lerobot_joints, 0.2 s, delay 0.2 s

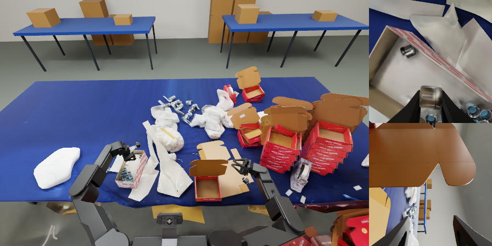R joints -41 63 50 -68 17 -13 -67, 487 -371 199, 41 91 0, 0 0 100, 50. L joints 76 -43 -74 54 76 -50 -70, 570 306 148, 16 -26 -95, -87 -50 -1, 22. Camera -82 -64 1146, 70 1 -71, -1 -100 -2
{"right_j1.pos": -40.7, "right_j2.pos": 63.1, "right_j3.pos": 49.8, "right_j4.pos": -68.1, "right_j5.pos": 16.8, "right_j6.pos": -12.8, "right_j7.pos": -66.7, "right_grip.pos": 50, "left_j1.pos": 76.0, "left_j2.pos": -42.7, "left_j3.pos": -73.7, "left_j4.pos": 54.3, "left_j5.pos": 75.9, "left_j6.pos": -50.2, "left_j7.pos": -69.8, "left_grip.pos": 22}

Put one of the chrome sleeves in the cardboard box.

{"right_j1.pos": -40.7, "right_j2.pos": 63.3, "right_j3.pos": 49.7, "right_j4.pos": -68.1, "right_j5.pos": 16.8, "right_j6.pos": -12.8, "right_j7.pos": -66.7, "right_grip.pos": 50, "left_j1.pos": 75.2, "left_j2.pos": -43.6, "left_j3.pos": -73.9, "left_j4.pos": 60.5, "left_j5.pos": 76.8, "left_j6.pos": -45.8, "left_j7.pos": -69.8, "left_grip.pos": 5}
